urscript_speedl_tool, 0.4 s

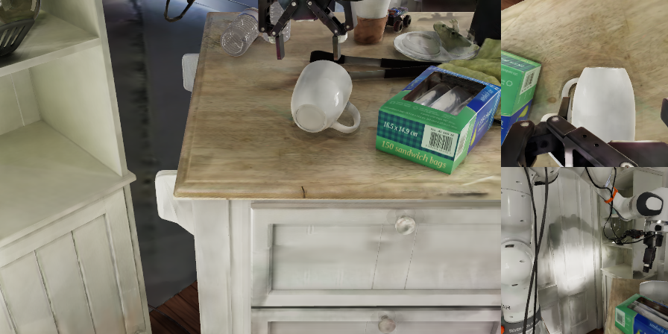R 92 355 845, 11 99 -13, -93 15 34, 88. Camera 485, 0 55 83, 100 0 0

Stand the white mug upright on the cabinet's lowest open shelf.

speedl(in_tool([-0.003, 0.002, 0.109, 0.00, 0.00, 0.00]), a=5)
rq_move(0)
